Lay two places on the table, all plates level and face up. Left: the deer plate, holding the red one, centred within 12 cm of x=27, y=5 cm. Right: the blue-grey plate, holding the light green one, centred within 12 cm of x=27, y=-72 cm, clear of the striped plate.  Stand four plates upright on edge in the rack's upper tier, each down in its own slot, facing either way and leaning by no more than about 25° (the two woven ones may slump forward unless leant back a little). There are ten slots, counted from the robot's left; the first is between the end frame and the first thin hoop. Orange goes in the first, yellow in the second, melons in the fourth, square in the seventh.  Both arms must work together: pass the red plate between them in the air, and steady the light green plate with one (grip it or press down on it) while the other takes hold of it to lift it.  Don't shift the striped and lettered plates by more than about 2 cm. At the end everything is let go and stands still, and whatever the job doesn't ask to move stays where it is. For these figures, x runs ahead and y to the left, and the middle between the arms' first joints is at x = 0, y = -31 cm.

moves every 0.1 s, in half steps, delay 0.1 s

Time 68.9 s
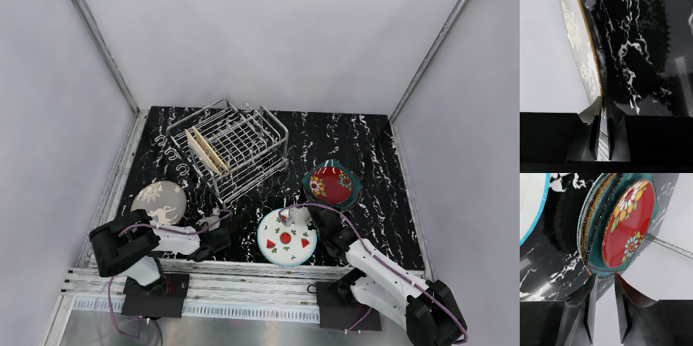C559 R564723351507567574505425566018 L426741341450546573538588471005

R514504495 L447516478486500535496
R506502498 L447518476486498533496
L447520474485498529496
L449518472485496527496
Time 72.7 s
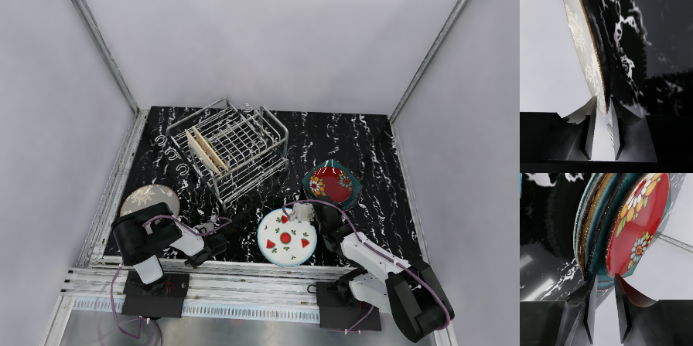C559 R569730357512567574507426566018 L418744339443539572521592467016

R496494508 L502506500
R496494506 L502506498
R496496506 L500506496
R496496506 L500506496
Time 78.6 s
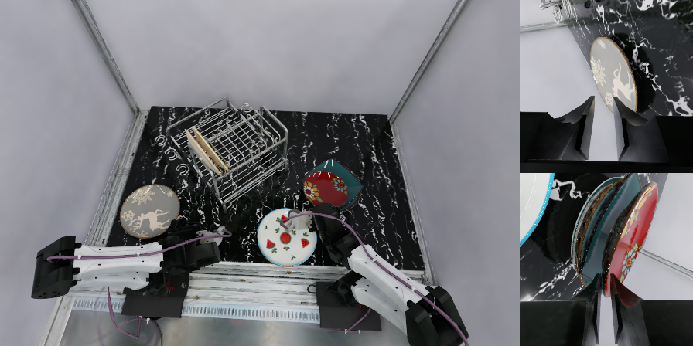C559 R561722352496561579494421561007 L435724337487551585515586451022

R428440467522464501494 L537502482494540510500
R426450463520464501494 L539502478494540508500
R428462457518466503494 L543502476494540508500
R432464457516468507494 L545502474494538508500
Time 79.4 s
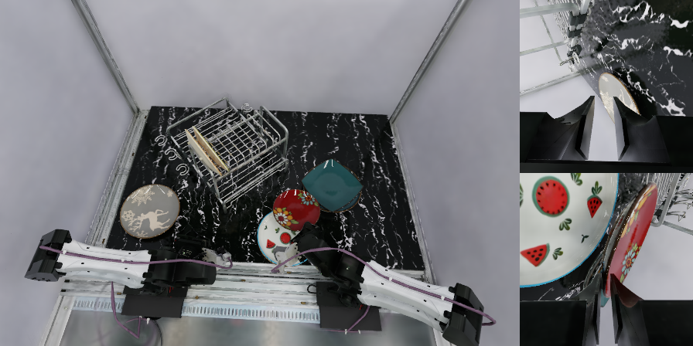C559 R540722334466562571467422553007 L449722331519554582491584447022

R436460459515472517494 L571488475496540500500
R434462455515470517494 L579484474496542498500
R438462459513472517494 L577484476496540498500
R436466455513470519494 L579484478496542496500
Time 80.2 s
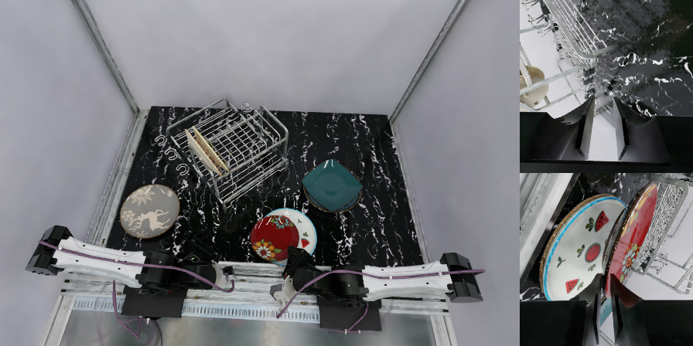C559 R526727315444564553449423538007 L465720325545557568468582452022

R464446508511502527494 L571482485498544494500
R467444512511504525494 L571484483500548494500
R466444510509502526494 L569488481502548496500
R466446510509502526494 L559494483502542496500
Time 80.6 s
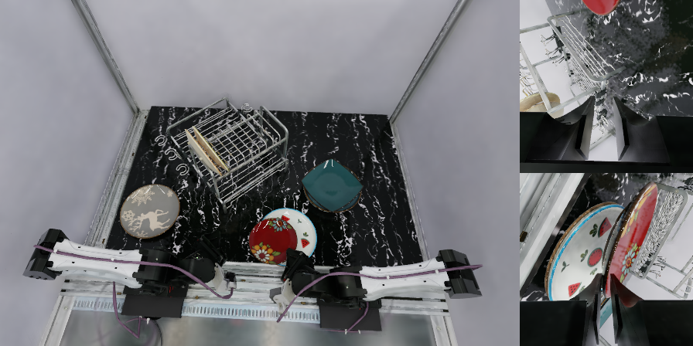C559 R525727314444564553448423537007 L473717324558558558459581459022

R466448508509500524494 L553498479502544496500
R468452506507498522494 L547504478502544496500
R474460503505498518494 L543506478502542496500
R478468499503498514494 L537506480502534496500
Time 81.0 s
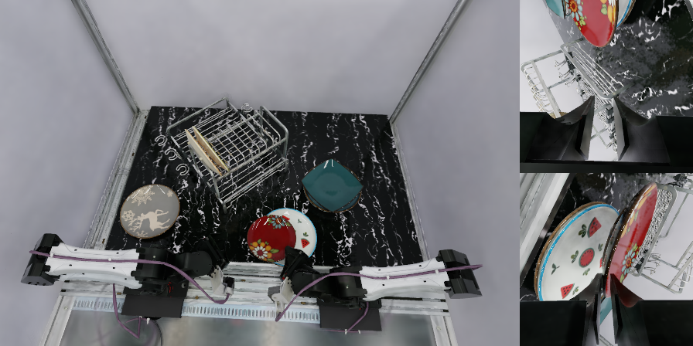C559 R524724315441559556453419535007 L479716322567558547453582467022

R484476499500498510494 L535506478502534494500
R492488498 L533508478502534494500
L531508479502534494500
R502506498 L533506476502536494500
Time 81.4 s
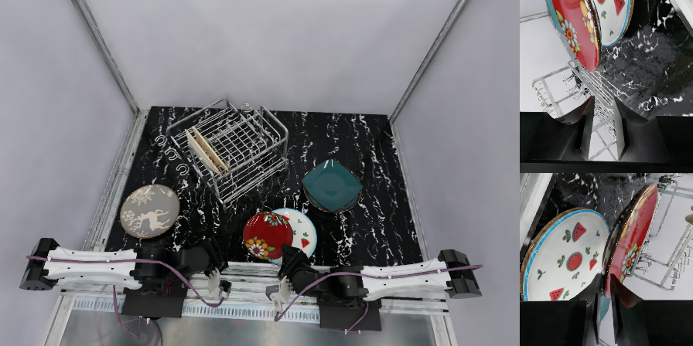C559 R521720315437554556458416534007 L481717320572557539448582475022

R502506498 L531506479500528494500
R502506498 L525504483500520494500
R502506498 L521502487500514494500
R502506498 L518504491500510494500
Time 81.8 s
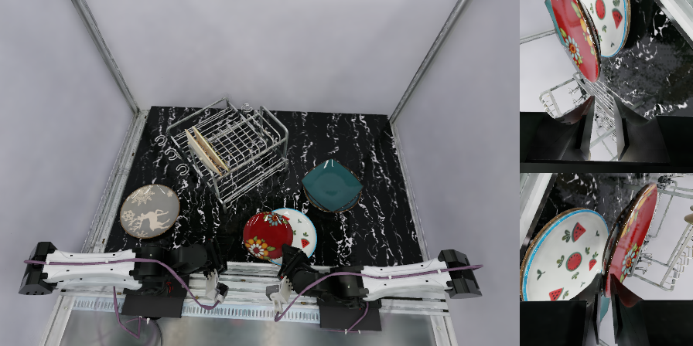C559 R521720315437554556458416534007 L483717318576557531446582481022

R502506498 L516504493498508494500
R502506498 L516504493498506492500
R502506498 L514502495498504494500
R502506498 L512498497500502494500
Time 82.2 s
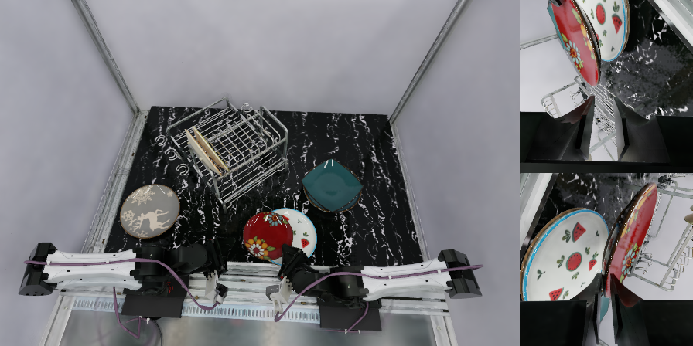C559 R521720315437554556458416534007 L484718317577557529446582482022

R502504498 L508494500
L504496500
hold
L498504500
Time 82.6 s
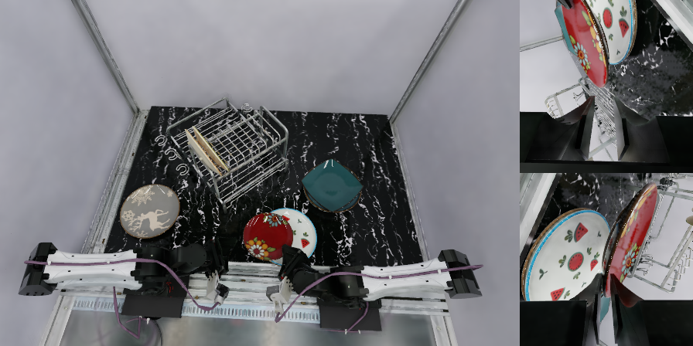C559 R521721315437555555457417534007 L486716317580554528449584482022

L498504500
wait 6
L506508502
L518516501
L526522501
L534520500
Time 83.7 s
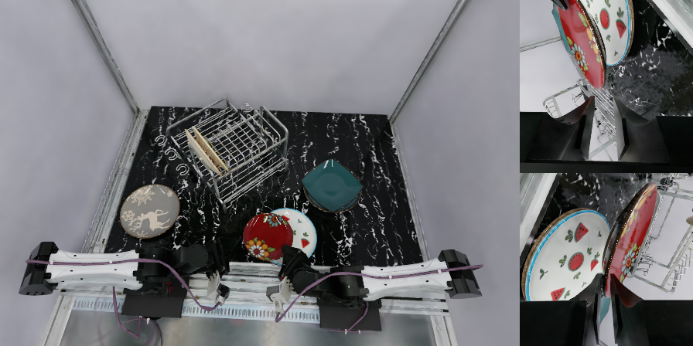C559 R521721315438555555456417534007 L487719317578556528447583482022

L538510502500500494500
L542504502500500490500
L540498504499500488500
L536496506499500488500
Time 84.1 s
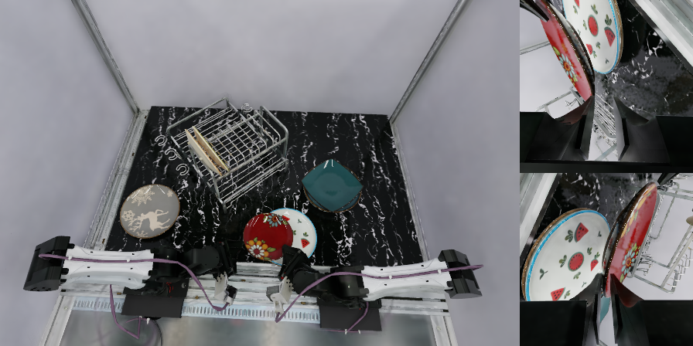C559 R522721315438555555456417534007 L490725318576559528444581482022

L532494506500500490500
R496498500 L526488503500500490500
R494496500 L526488505500502490500
R494496500 L524490505500502490500
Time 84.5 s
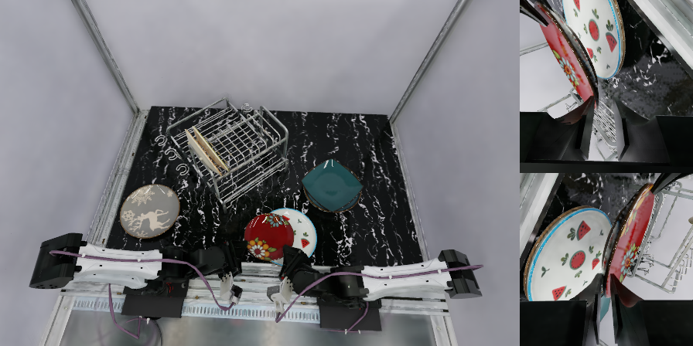C559 R522721315438556555455417534007 L494726318576558528445581482022

R496498500 L526494507500502492500
L526496505500502494500
L520494503500502494500
L516490501500502494478
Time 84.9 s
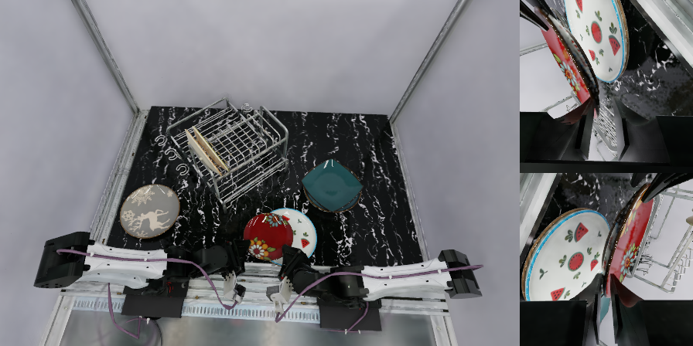C559 R521721315437555555456417534007 L496727319577557529445582482022

L512488501500502494478
L508492502498500496486
L506496500498500498493
L506494500498500498493
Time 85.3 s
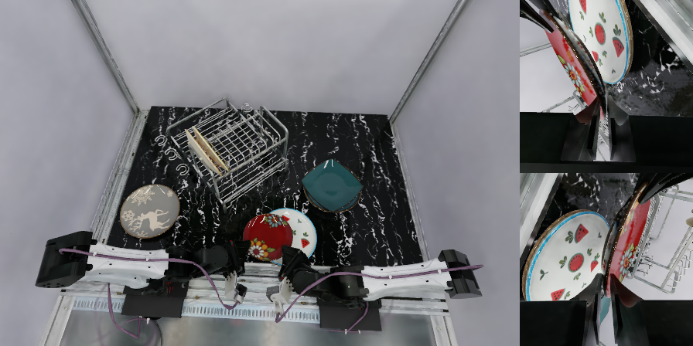C559 R521721315437555555456417534007 L497727319578556529447583483007

L506496500498500498493
L506496500
L506494500
L506494500
L504494498
L504494498
L504494498
L504494498
L504494498
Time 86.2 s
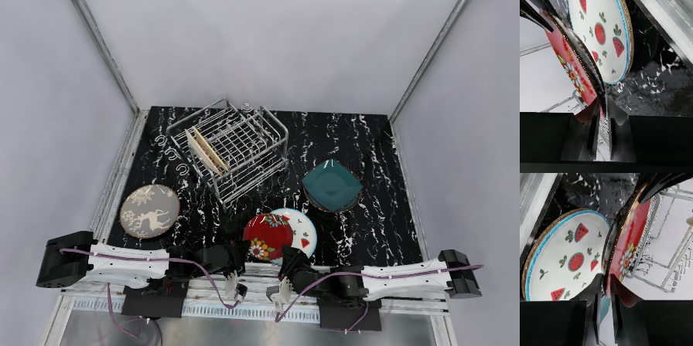C559 R521721315437555555456417534007 L497727319578556529447583482007

L504496498
L504496498
L504496498
L504496500
L504496500
L504496498
L504496498
L502496500
L502496500
L502496500
R500500498500500502518 L502496498
R500500498500500502518 L502496500
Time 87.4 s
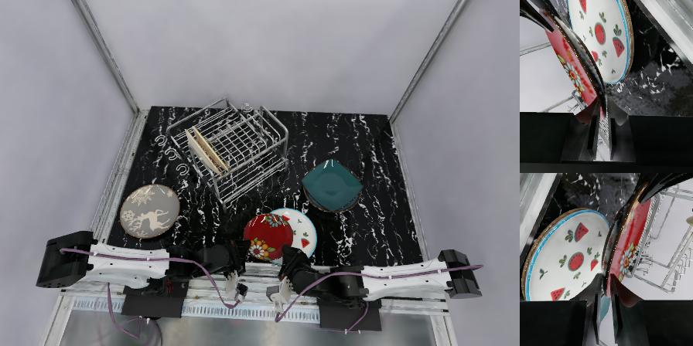C559 R521721315438555555456417534007 L497727319578556529447583482007

R500500500500500500516 L502496500
R506508500 L502494502
R506508500 L502494502
R506508500 L502494502
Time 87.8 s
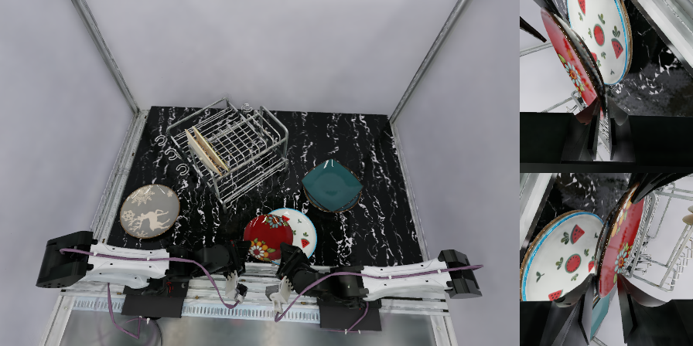C559 R521720315436553556459415534024 L497727319578557528447582481007

R506508500 L502494502
R506508500 L502494502
R506508500 L502494502
R525492483 L502494502
R544476466 L502494502
R562458453 L502494502
R572444457500506498500 L498496504
R563460481502514498500 L466490506502480502494
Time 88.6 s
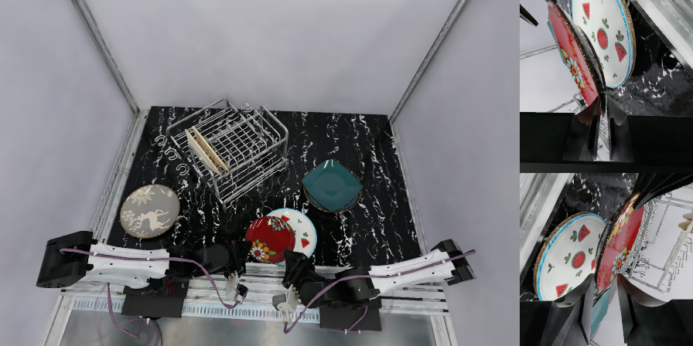C559 R524716308432554550457416532024 L498726318579555526448583481006

R554486505504518494500 L438480503500466504494
R543508524508520490500 L440478505498466502494
R536508540504532490500 L432476503496454500494
R530508549500542492500 L424484508496444504494
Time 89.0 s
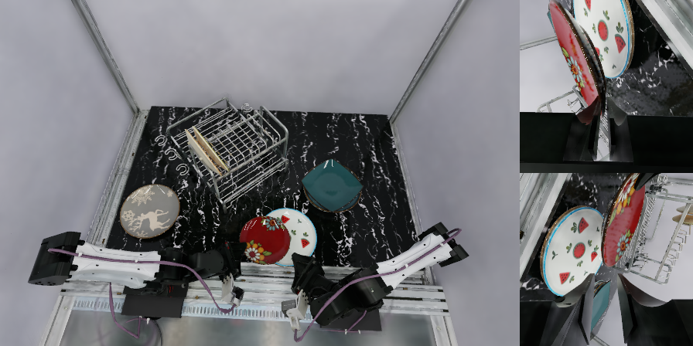C559 R529712305433553552459415534024 L493722317578555532450584478006

R529508557498552492500 L416494500498434506494
R525504555494554496500 L412496496498430504494
R516498549492552502500 L412500504502422504494
R514496549492552506500 L410506506506418504494
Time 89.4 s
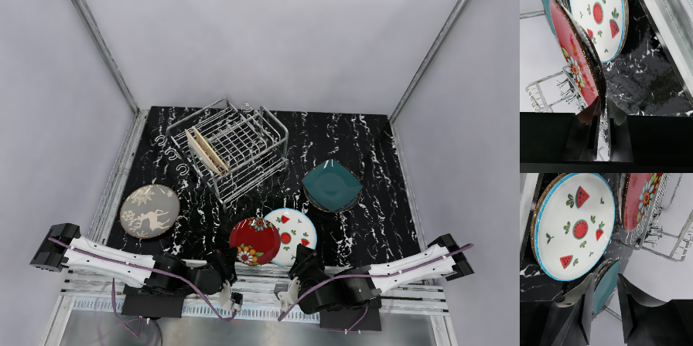C559 R533715314452557567464418545024 L486720312570557543454582465006

R512498547490552508494 L410510510512416503494
R512502547490552508494 L408510512518418501494
R510502548490552508494 L407504520522418499494
R508504548490550508500 L405498527528420497494
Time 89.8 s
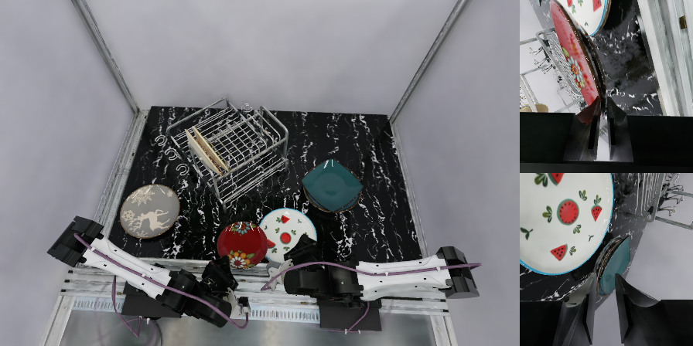C559 R537715322472559576479419555018 L479724307551562560464578449006

R508504548490550510500 L400488537532424496494
R508508550488550511500 L394482545536430498494
R508508550488550511500 L387472557536434500494
R508510550488550511500 L381464568538438502494
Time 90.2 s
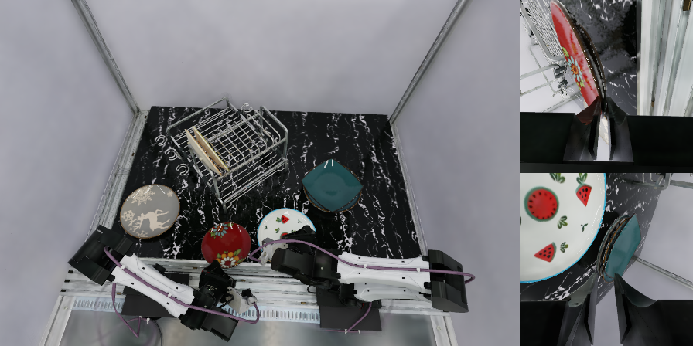C559 R540716331494561579495421561017 L470729306527562573485578439006

R508512548488548511500 L378460578536442506494
R508512544490546510500 L374458584535446512494
R506510534490536510500 L382460580533458518494
R505510530492532508500 L376462580531464525494
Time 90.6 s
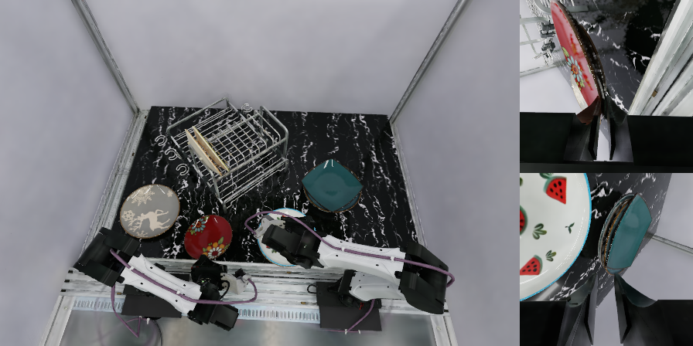C559 R542718339513564576513423562017 L459729312508559580509580441006

R509512530490532508500 L374460582527468525494
R510512532490534506500 L372460586525468527494
R512514533490534506500 L370462588523470529494
R514514531490534504500 L374466586520476533494
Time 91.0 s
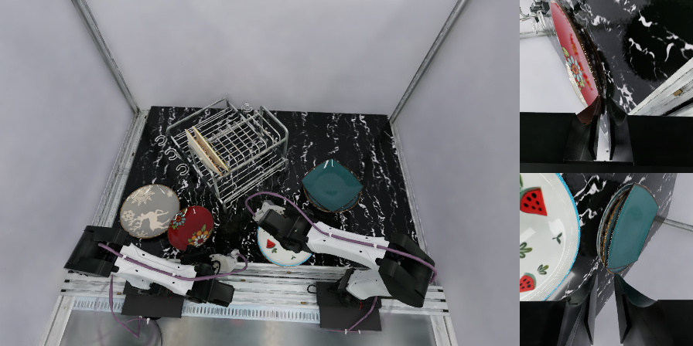C559 R543719346523565572526424560017 L447729320491559580526579445006

R517516527488534503500 L378472586518480535495
R515512517490526502500 L403470567518492537495
R517514515488526503500 L409480564514494541495
R519514517488528503500 L411492562510492544494
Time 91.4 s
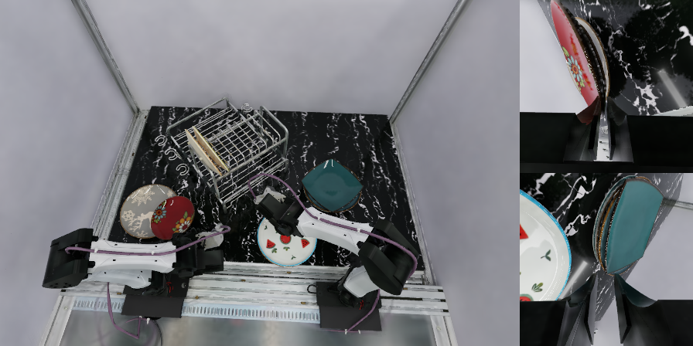C559 R545721352532567567537426556017 L435729330479560577538578449006

R519514523488530501500 L401504567506484542495
R517514515488526501500 L410498550506490540495
R516514507488522501500 L430502539502496538494
R514510501488520501500 L443506531498498536495
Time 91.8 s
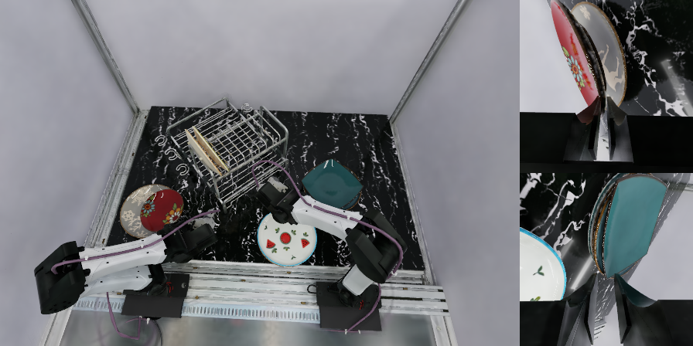C559 R547722357539569561546428551017 L425731338468560574540579453006

R514510503488518501500 L443514523496494534495
R514510501488516499500 L443518513492492532495
R514510497488514499500 L450520504491494528494
R512508495488512499500 L454518500491494524494
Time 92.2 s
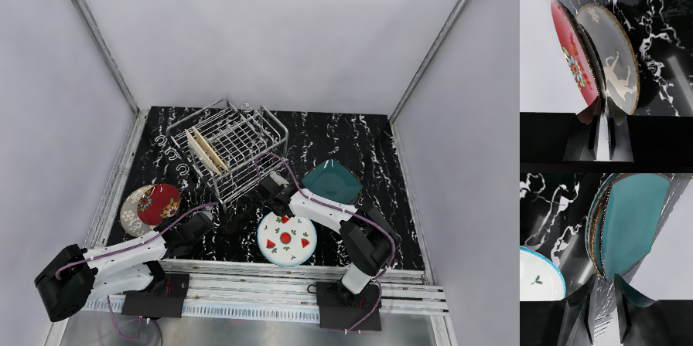C559 R548723360543570557551429548017 L422733344463558573538581455006

R512508495488512499500 L456518496491492524495
R512508493490510498500 L454520492489492525494
R512508493490510498500 L453522490489492525495
R512508491490510498500 L453520488489492523495
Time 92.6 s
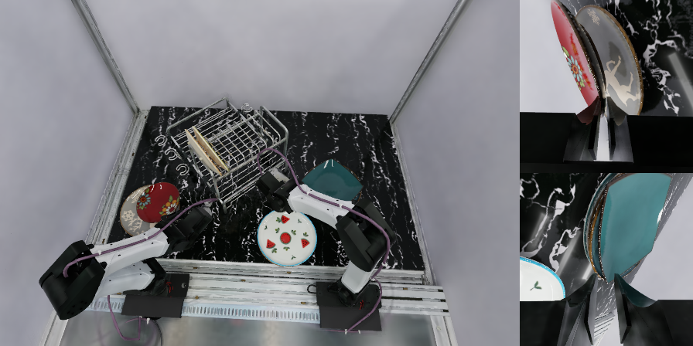C559 R548724361545570555554429546017 L420734347460559571538581455006

R508504492490508498500 L457516484491494520495
R508504490490506498500 L461512480491496520495
R507504488490504496500 L463510476491496520495
R507504486490502496500 L463510474491496522495
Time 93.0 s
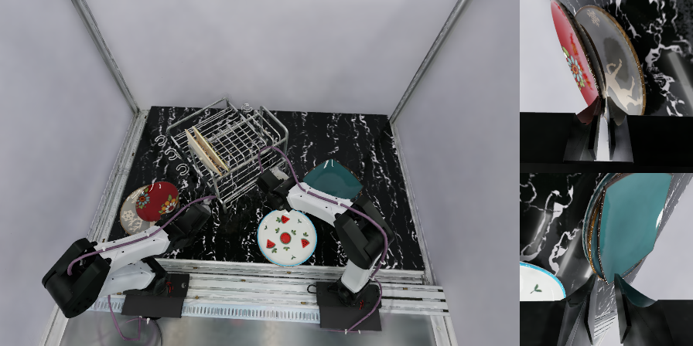C559 R549724362546571554555430545017 L419735348460559570539580455006

R507504486490502496500 L463510474491494522495
R507504488490502498500 L463510474491494522495
R506502490492502498500 L465508476493494520495
R504502494 L469500481497496518495
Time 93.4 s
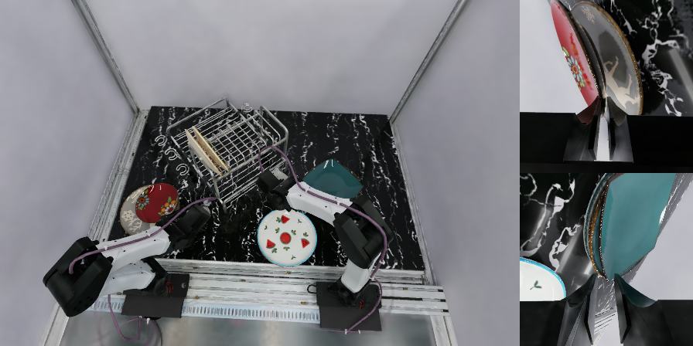C559 R549724361547572551555431547017 L418737347458560568536580452006

L477494489501496514495
L486490497502496508494
L494492500
L498494502
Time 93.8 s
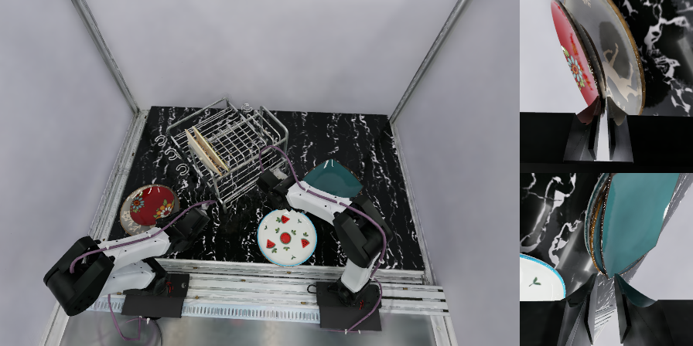C559 R550725360548573549555432548017 L415737345453558567532581451006

L502496502
L504498504
L504498504
L504498504
L504498504
L504498504
L504498504
L504498504
L504498504
R507514512502502500500 L502510502502498500495
R513524517 L502520502504498502494
